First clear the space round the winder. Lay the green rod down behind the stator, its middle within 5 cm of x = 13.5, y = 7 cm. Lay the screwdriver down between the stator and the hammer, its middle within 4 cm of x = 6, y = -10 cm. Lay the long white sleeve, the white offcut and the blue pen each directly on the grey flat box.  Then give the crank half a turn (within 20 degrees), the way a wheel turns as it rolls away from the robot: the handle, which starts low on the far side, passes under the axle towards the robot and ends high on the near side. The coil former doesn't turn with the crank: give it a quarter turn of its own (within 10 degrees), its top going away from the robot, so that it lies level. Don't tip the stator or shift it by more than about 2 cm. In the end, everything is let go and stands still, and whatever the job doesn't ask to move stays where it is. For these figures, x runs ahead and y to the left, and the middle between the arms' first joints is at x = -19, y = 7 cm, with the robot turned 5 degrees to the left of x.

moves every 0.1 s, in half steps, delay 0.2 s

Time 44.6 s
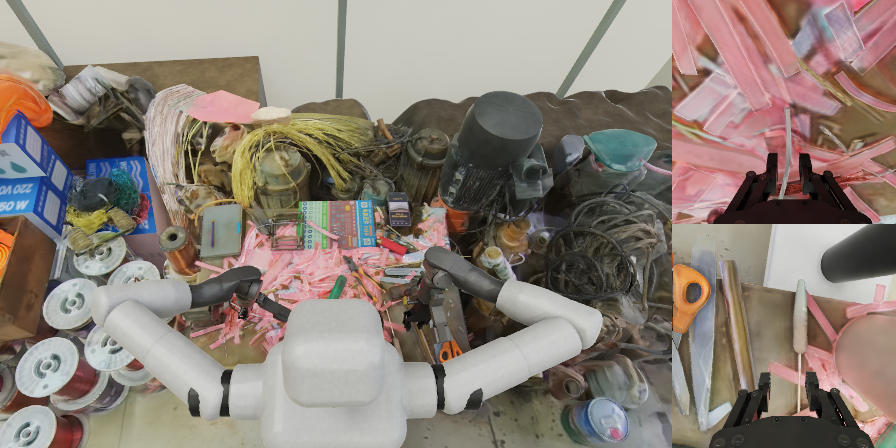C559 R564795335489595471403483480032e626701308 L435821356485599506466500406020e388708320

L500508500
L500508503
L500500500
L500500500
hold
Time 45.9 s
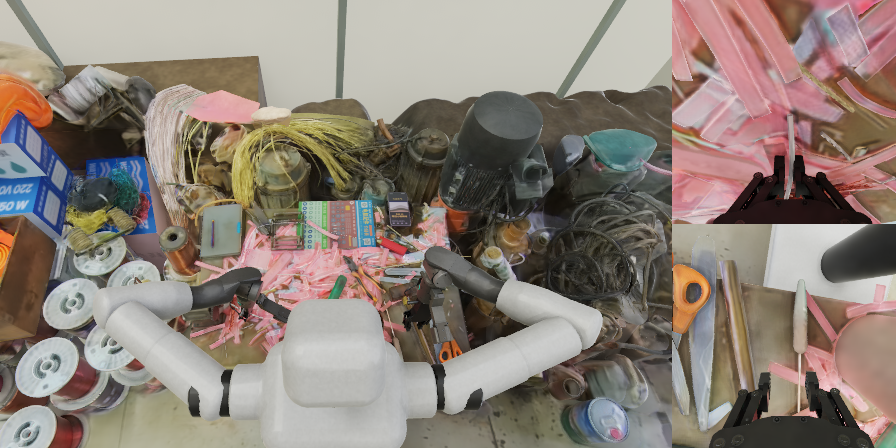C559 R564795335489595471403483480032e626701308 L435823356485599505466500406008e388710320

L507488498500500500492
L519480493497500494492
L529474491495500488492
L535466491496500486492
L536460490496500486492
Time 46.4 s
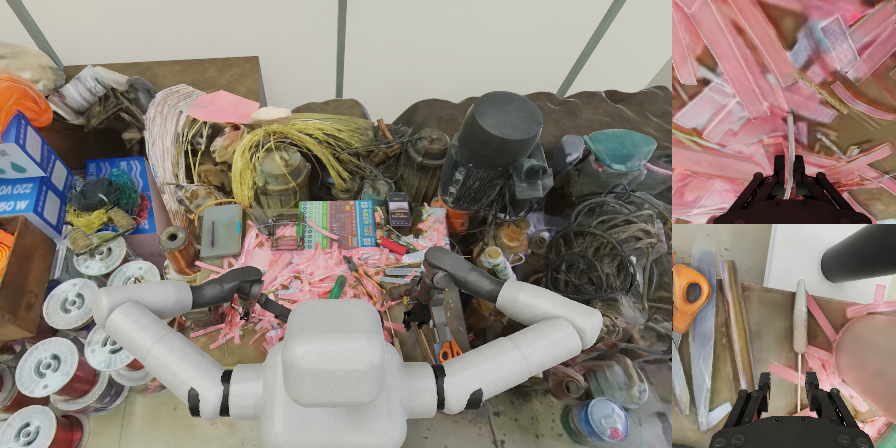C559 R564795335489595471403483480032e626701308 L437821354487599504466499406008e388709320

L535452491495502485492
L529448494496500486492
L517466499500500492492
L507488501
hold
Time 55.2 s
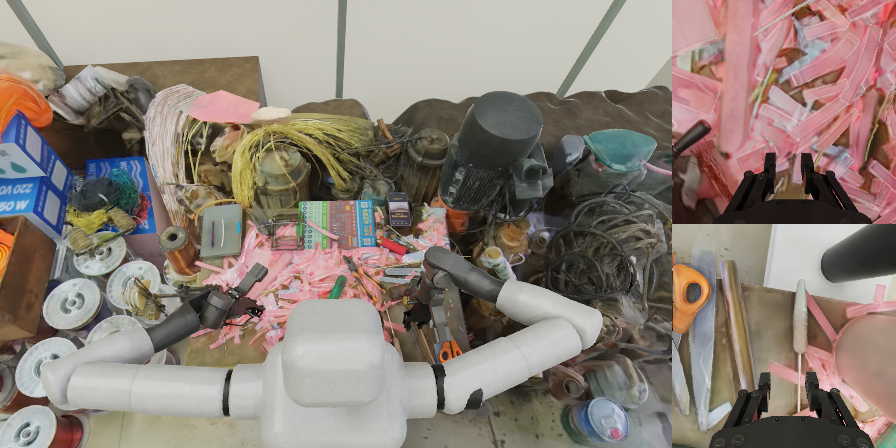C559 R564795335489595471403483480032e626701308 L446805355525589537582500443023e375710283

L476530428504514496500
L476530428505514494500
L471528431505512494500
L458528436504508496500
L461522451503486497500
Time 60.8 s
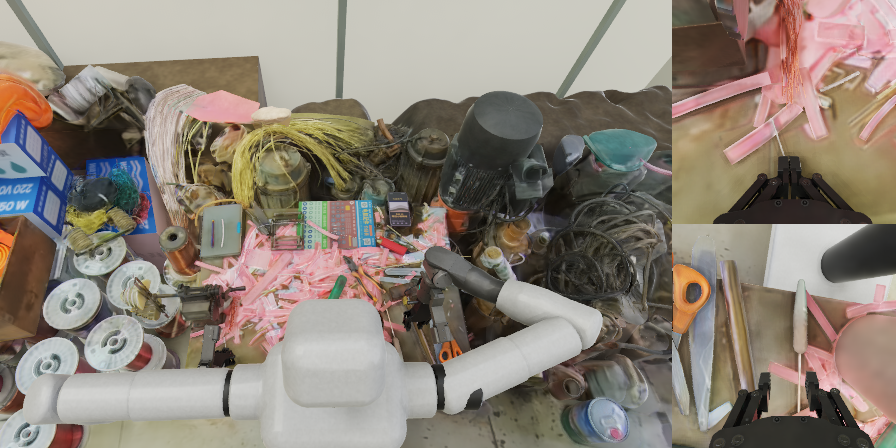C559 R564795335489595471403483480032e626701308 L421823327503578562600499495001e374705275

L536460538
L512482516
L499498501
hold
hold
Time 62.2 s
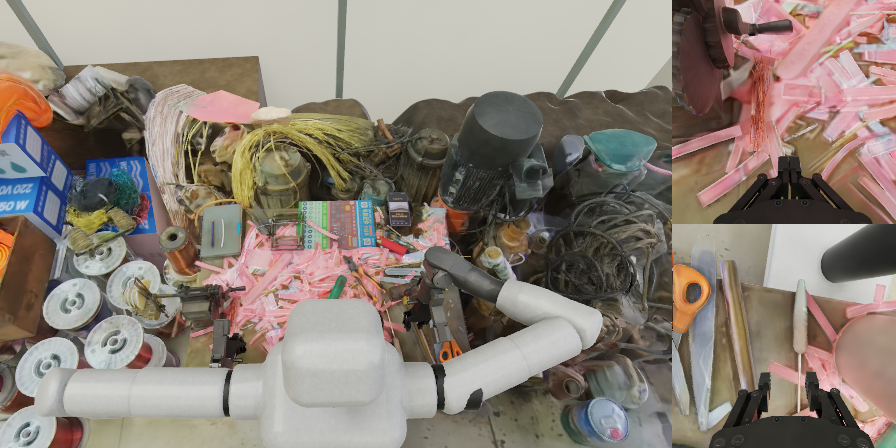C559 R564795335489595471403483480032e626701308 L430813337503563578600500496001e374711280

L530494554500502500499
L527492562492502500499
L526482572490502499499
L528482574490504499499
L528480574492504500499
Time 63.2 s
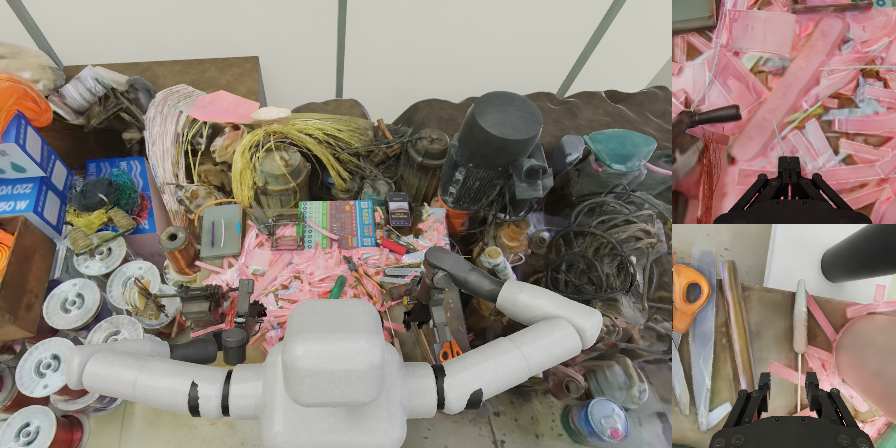C559 R564795335489595471403483480032e626701308 L444811364505571570600500493001e377720293

L521482575492504500499e515518535
L519486571489502501499
L511486574489502501499
L503486578489502501499
L484488577493496502499
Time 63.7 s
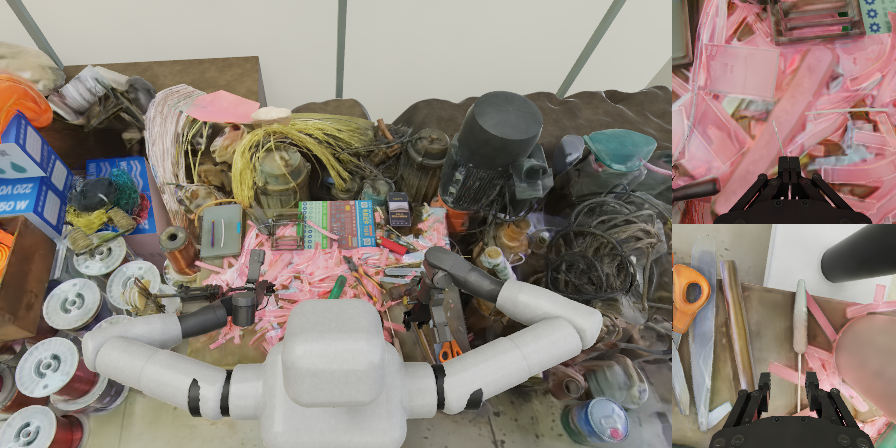C559 R564795335489595471403483480032e626701308 L449809381506579561599500490001e381724303

L476490575500490500499
L464496567503488500499
L456498558503488500499
L448500552503488500499
L445500550503488500499
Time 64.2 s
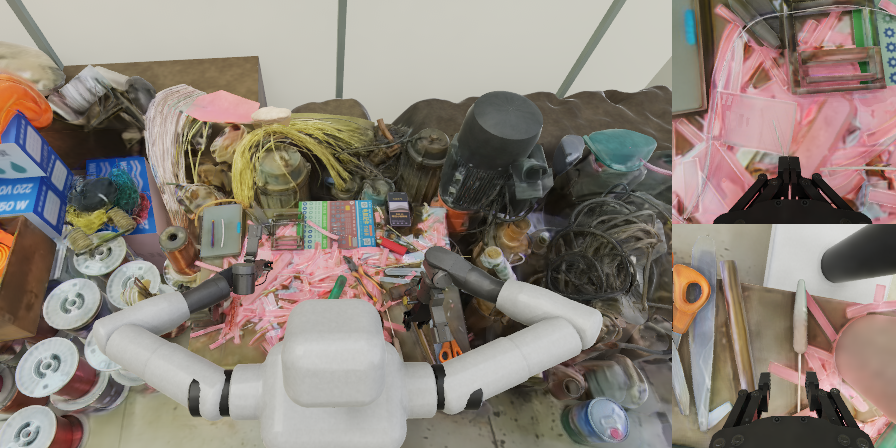C559 R564795335489595471403483480032e626701308 L444807398503581558600500495001e385724311

L442502547501488501499
L443500545503488500499e503512500
L443500545503488500499e504514501
L441506544501488499499
L444512544500490500499
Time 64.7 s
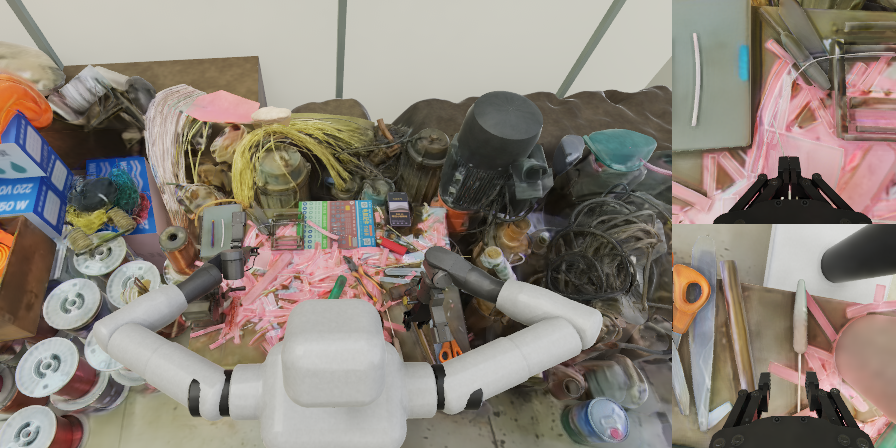C559 R564795335489595471403483480032e626701308 L431807410497580561600500505001e385725312

L444516544501490501499
L447524544
L448532542
L458538529
L470536519
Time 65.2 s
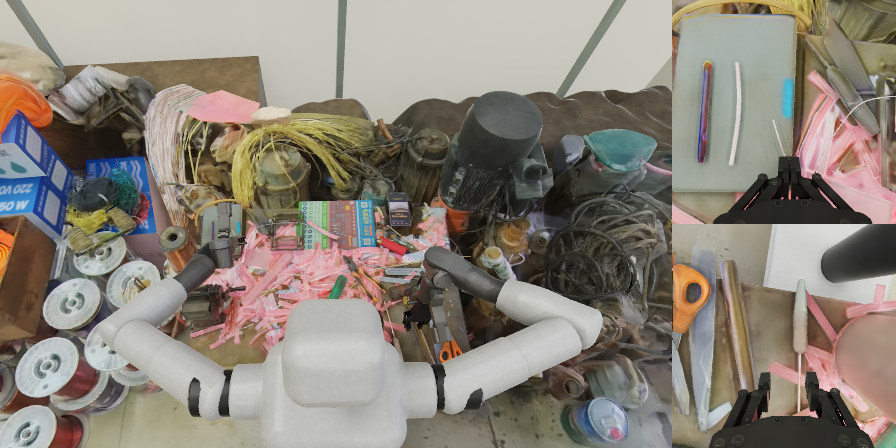C559 R564795335489595471403483480032e626701308 L418810421493579561599500512001e388727314

L485532508
L490526502
L496514499500500500514
L497506497500500500513
L499500499500500500510
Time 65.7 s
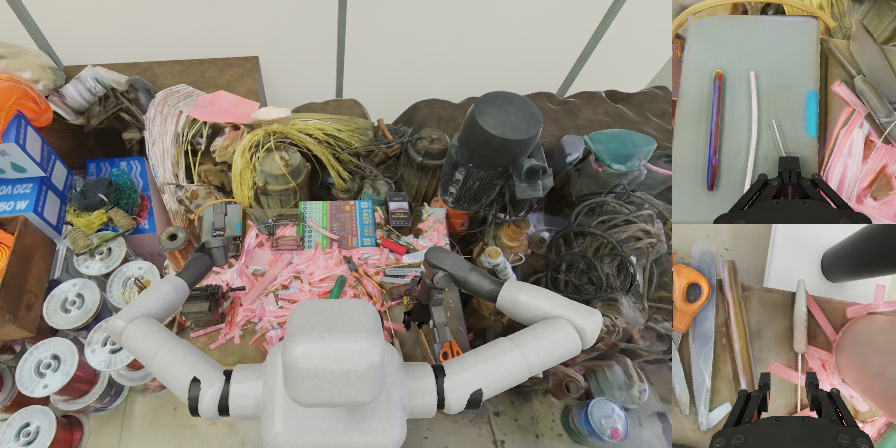C559 R564795335489595471403483480032e626701308 L413817425492579561599500512002e390729317

L499498499
L499484499
L499470499
L502444477500500500510
L503426452500500500510
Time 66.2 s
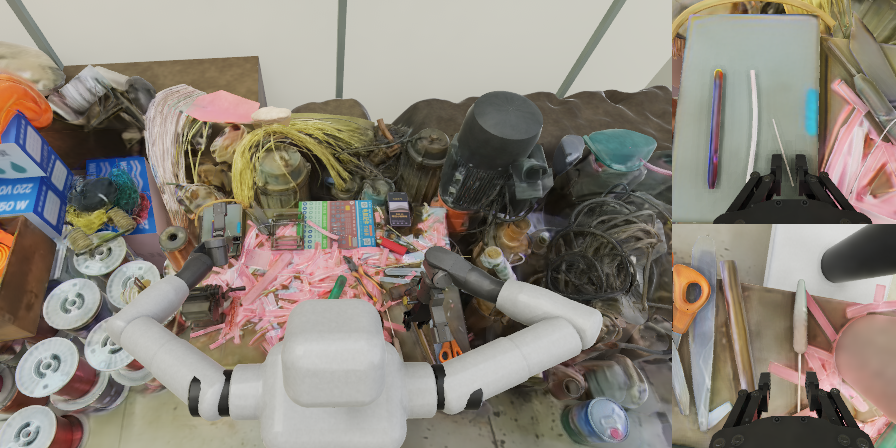C559 R564795335489595471403483480032e626701308 L413816425492579561599500512013e390728316

L502450464501500499507e473486462
L502482489e491502483
L500504497
L497502497
hold
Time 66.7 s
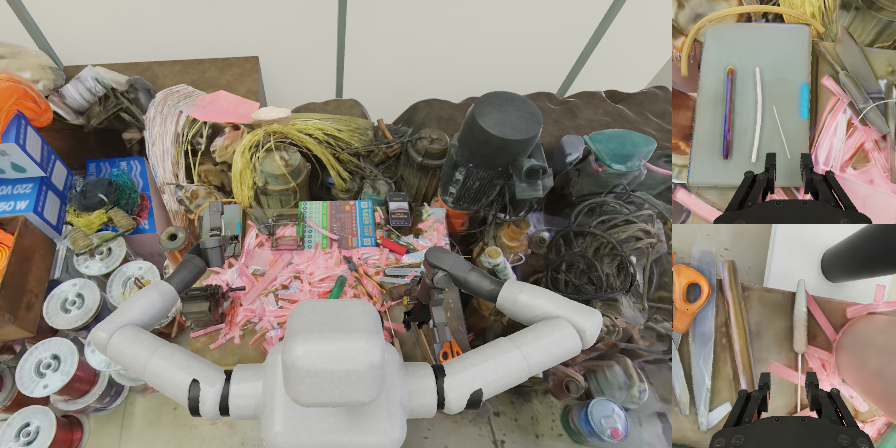C559 R564795335489595471403483480032e626701308 L414805419493578562599500512022e385725310

hold
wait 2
L507498490493512505500
L514494478488524511500
L518488474485530514500
L521488471484532515500
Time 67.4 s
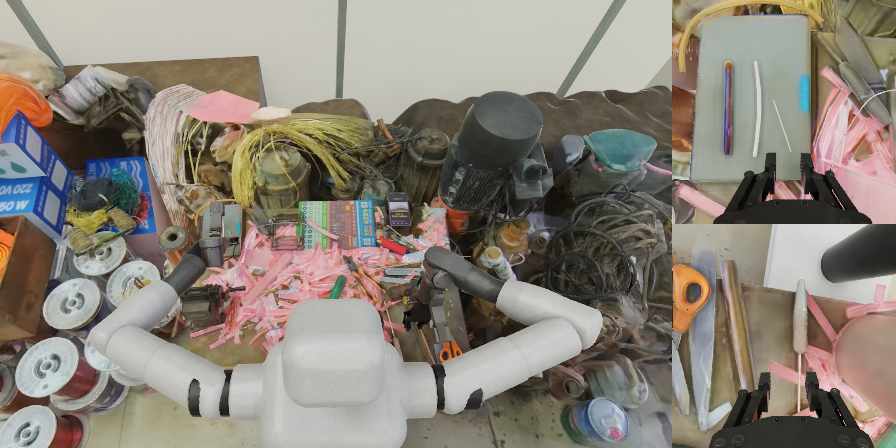C559 R564795335489595471403483480032e626701308 L414806417494581559600503506022e384724310

L521488471485532514500
L522488469485532514500
L521488471484532515506
L524486470484534515506
L524486470484534512505
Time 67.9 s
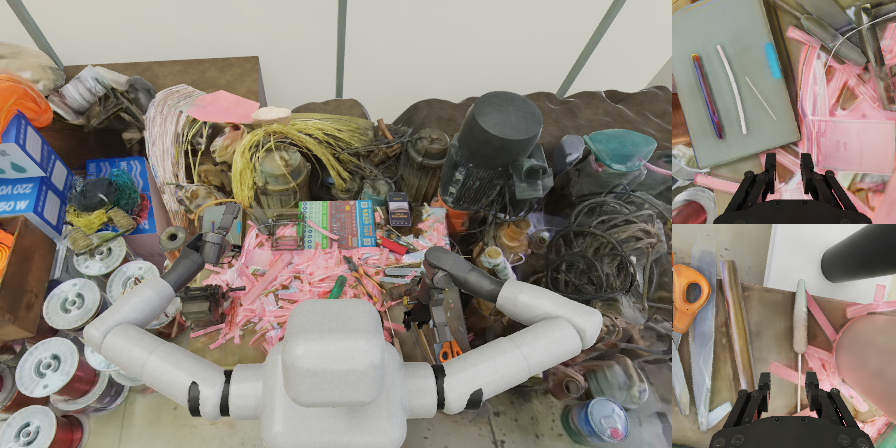C559 R564795335489595471403483480032e626701308 L419804408498588547596515477023e383720310

L525488469484534512500
L524488470484532515500
L527490470484534515500
L525490472485534514500
L522490469484534515500
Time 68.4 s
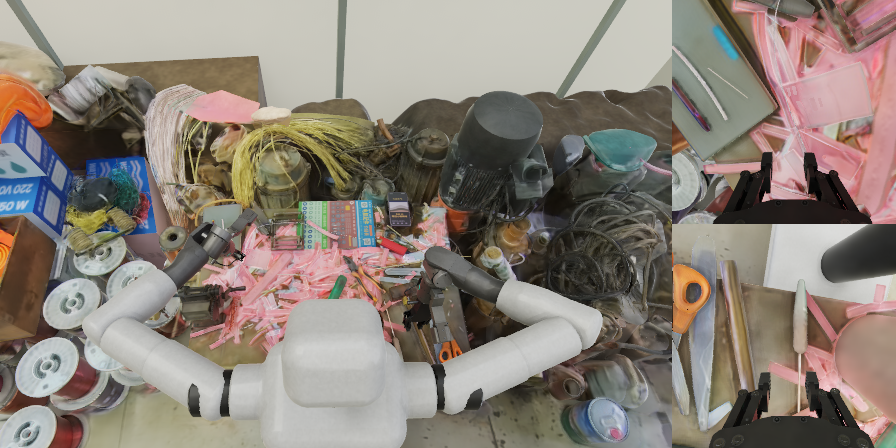C559 R564795335489595471403483480032e626701308 L424801400498594533582521447029e384715313

L521492468484534515500e514454529
L518494468482534514500e516446530
L511494470484534515505
L513496471484534515505
L512500468484534515505
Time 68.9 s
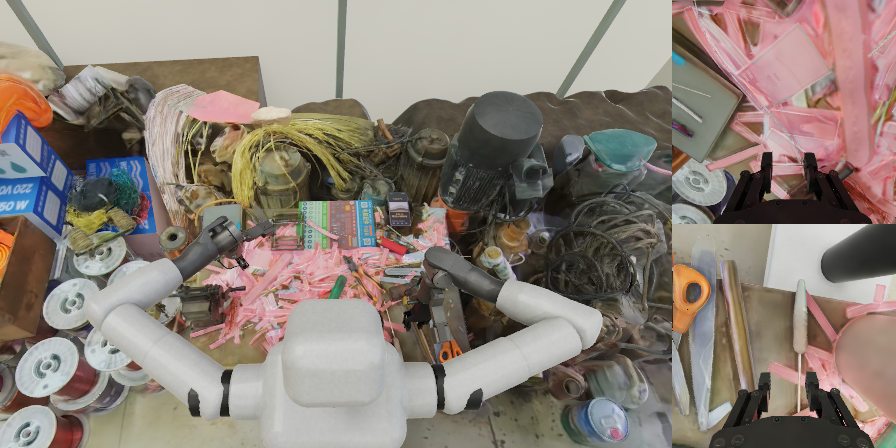C559 R564795335489595471403483480032e626701308 L429800391494598519559519422030e387706319

L510502468484534515500
L507506466484534515500e534450531
L505508467484534515500e534454531
L501506469485532516500
L500508473488526513500
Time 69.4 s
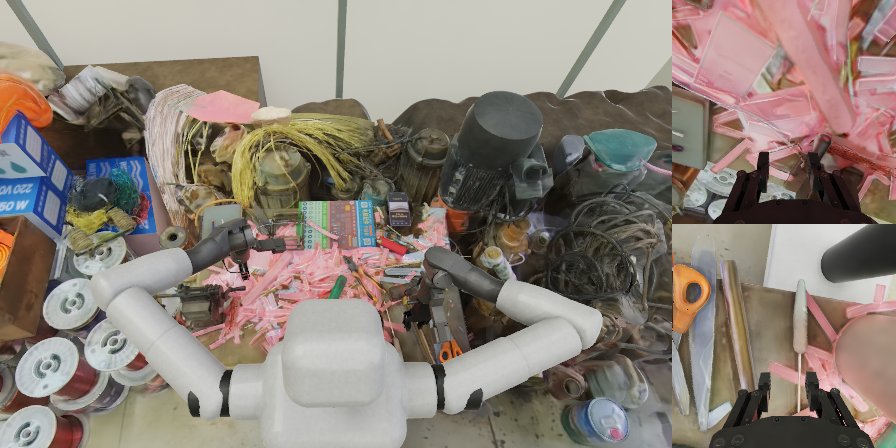C559 R564795335489595471403483480032e626701308 L431801382485599508531512406035e394697326

L502508477489522509500
L501504487493512505500
L501502490495510506500
L499504489495512506500e503508506
L501506484493514505500e502512504
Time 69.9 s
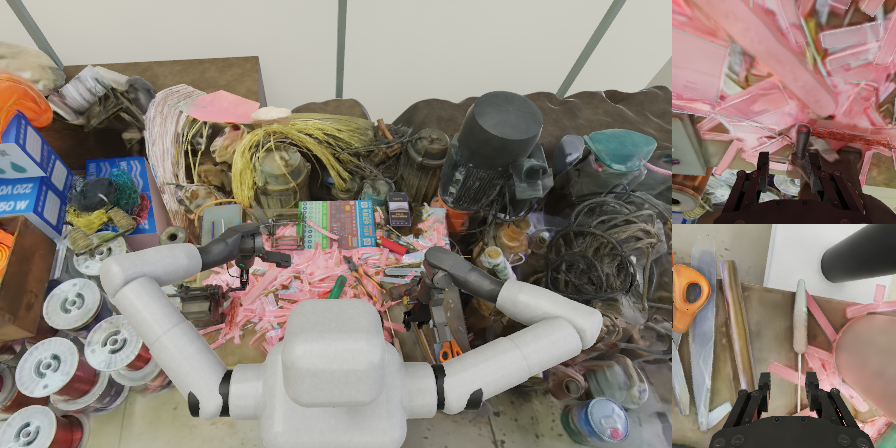C559 R564795335489595471403483480032e626701308 L431803377477597502513505401035e399692330

L503510481492512503500
L503508484493512505500
L501506490496510504500
L500502494497504503500
Le496510499
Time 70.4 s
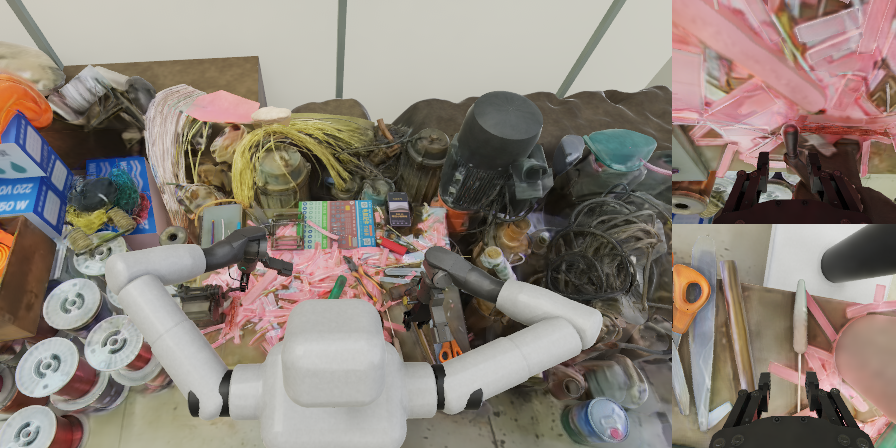C559 R564795335489595471403483480032e626701308 L431804374473596500502501400035e400692332

Le494510497
hold
hold
hold
hold
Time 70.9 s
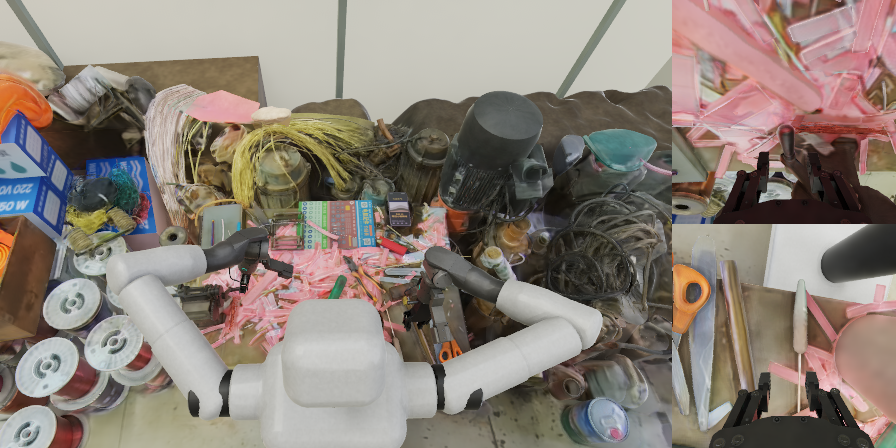C559 R564795335489595471403483480032e626701308 L431805373472596499501500400035e400693332

hold
hold
hold
hold
L492518500
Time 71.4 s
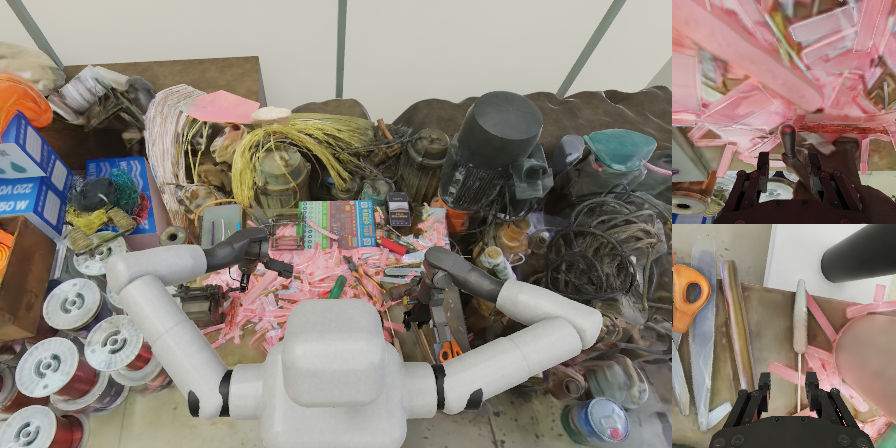C559 R564795335489595471403483480032e626701308 L431804373472596500501500400035e400694332

L486536501
L482544500
L483544498
L486538498e488538495
L489532498e487536494
L496526480499498499489
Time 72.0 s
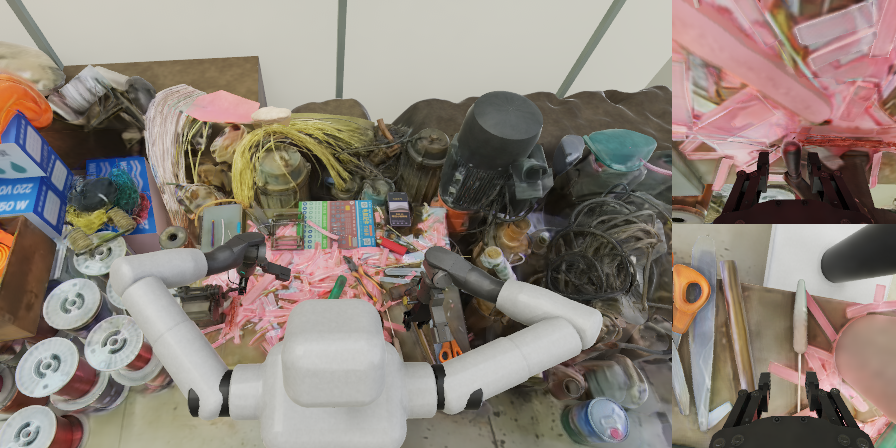C559 R564795335489595471403483480032e626701308 L428813374472596500501500400035e400698332

L500522470499500499489
L502520453500500500493
L501520442
L505512435
L504506436
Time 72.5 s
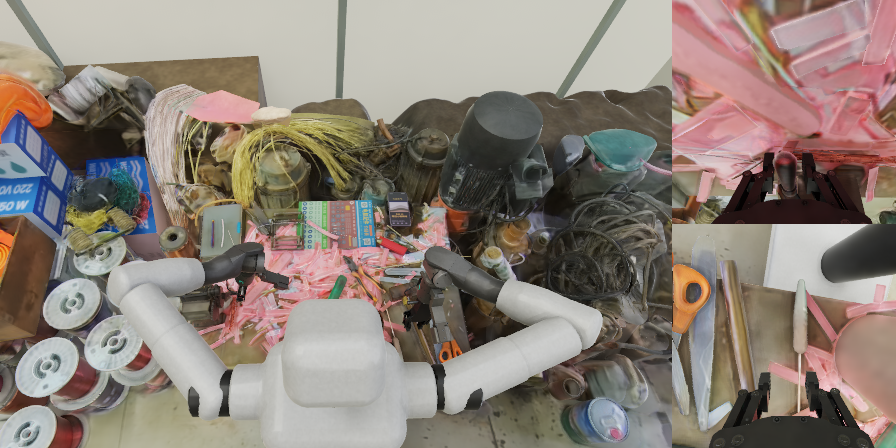C559 R564795335489595471403483480032e626701308 L427818368472596501501501400025e396704330

L502496438e470510468
L501490439e471506466
L506480443498500493474
L504472450498502487474
L503464457498500485484
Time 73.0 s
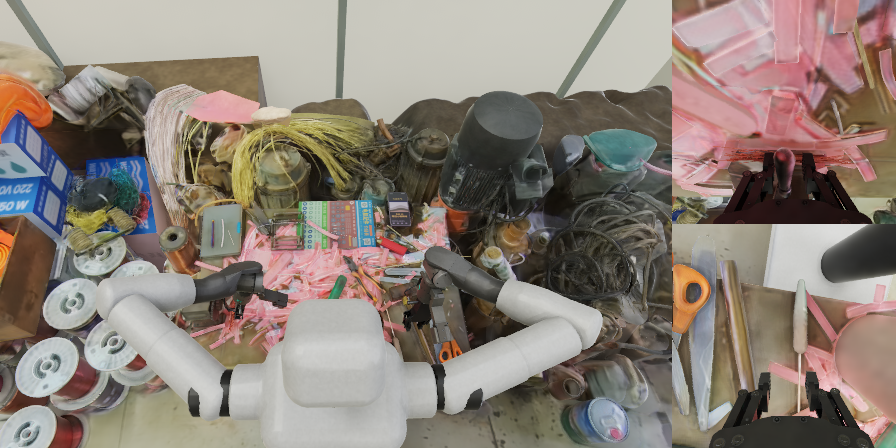C559 R564795335489595471403483480032e626701308 L427818354472596500501501400021e390706322

L504458463498500485485
L503456473499500486485
L502454480501498484490e468498428
L502450489501498484490e471504428
L503450494499498486490
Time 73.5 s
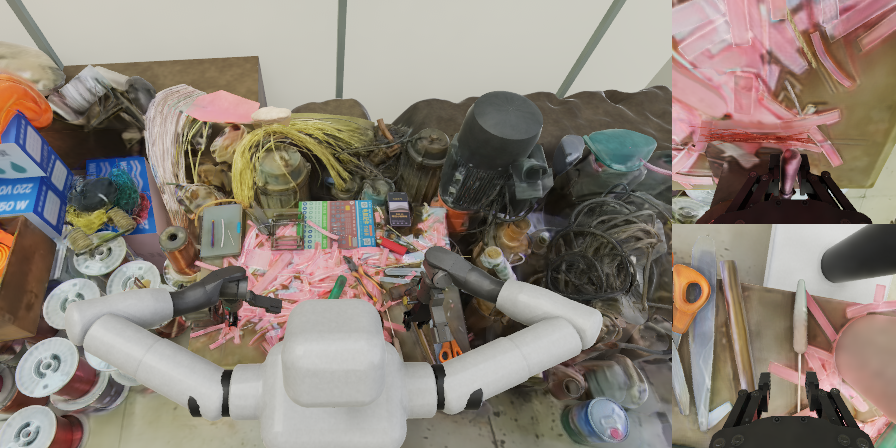C559 R564795335489595471403483480032e626701308 L427809346485599500500500400016e381701308

L502450504499498489490
L503448511501498490490
L502450518504500493490
L503452524504500496490
L501456528504500496490
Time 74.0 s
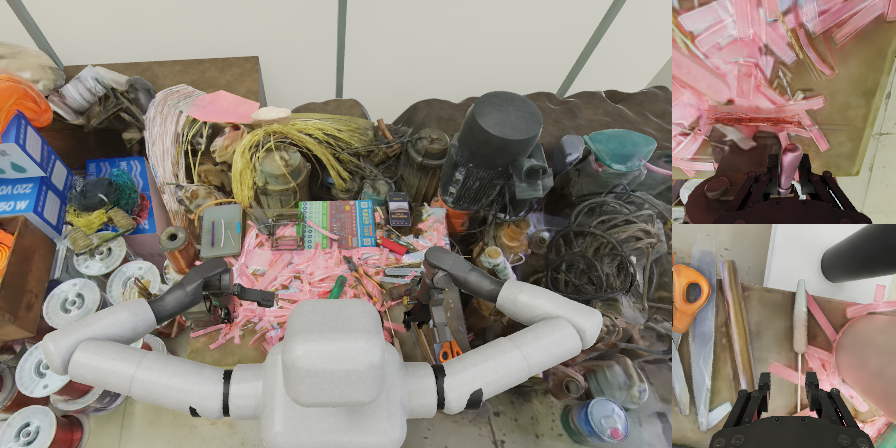C559 R564795335489595471403483480032e626701308 L427797345495600498501498400018e377701296

L503460532
L502464537506500497490
L502468540506500497490
L502472540506502497490
L502474542508502497490
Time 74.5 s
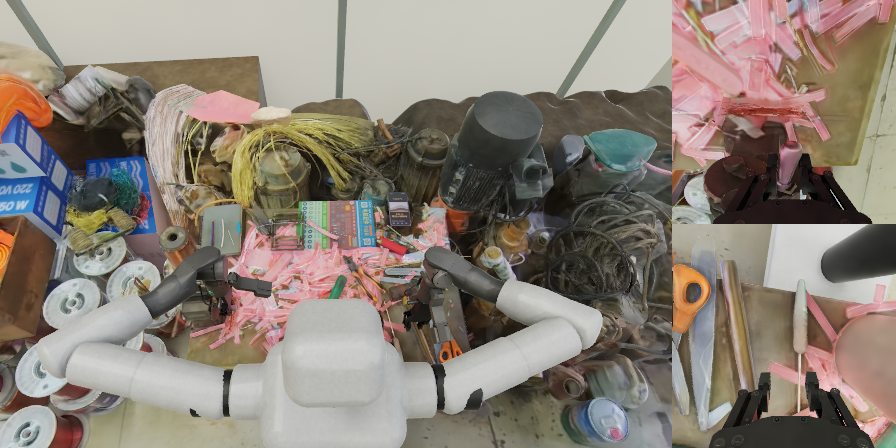C559 R564795335489595471403483480032e626701308 L428789348498600496502496400020e376700295

L502478537510502498531
L502482531510502501530
L501460520512494489525
L502440504512488478507
L502456504509490484500
